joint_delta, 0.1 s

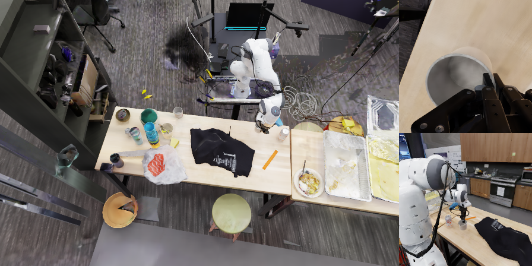R joints -15 1 30 -135 -4 130 87, 453 114 133, -12 -5 -99, 93 34 -13, 7. Camera 1412 -373 1897, -47 0 -88, 0 100 0

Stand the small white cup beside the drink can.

R532570518557468500595501
